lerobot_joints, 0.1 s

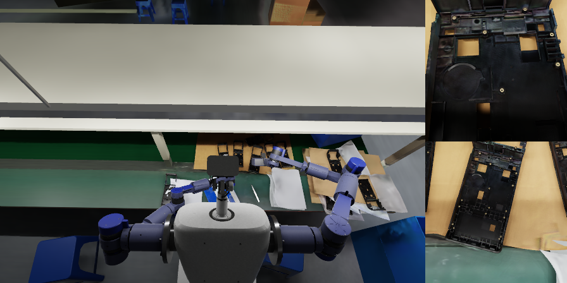R joints 21 54 6 -103 42 75 72, 520 -287 145, 47 0 -88, -1 -100 0, 81. L joints -4 119 -1 -28 -9 61 -88, 587 -53 22, 64 5 -77, 8 -100 0, 75. Camera -94 32 1398, 52 0 -85, 1 -100 0
{"right_j1.pos": 20.6, "right_j2.pos": 53.9, "right_j3.pos": 5.6, "right_j4.pos": -102.6, "right_j5.pos": 41.8, "right_j6.pos": 74.8, "right_j7.pos": 71.5, "right_grip.pos": 99, "left_j1.pos": -4.0, "left_j2.pos": 118.9, "left_j3.pos": -1.4, "left_j4.pos": -28.4, "left_j5.pos": -8.7, "left_j6.pos": 60.8, "left_j7.pos": -87.7, "left_grip.pos": 91}

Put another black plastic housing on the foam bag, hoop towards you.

{"right_j1.pos": 20.6, "right_j2.pos": 53.9, "right_j3.pos": 5.6, "right_j4.pos": -102.6, "right_j5.pos": 41.8, "right_j6.pos": 74.8, "right_j7.pos": 71.5, "right_grip.pos": 100, "left_j1.pos": -4.3, "left_j2.pos": 118.3, "left_j3.pos": -0.9, "left_j4.pos": -29.5, "left_j5.pos": -9.3, "left_j6.pos": 60.9, "left_j7.pos": -87.5, "left_grip.pos": 42}
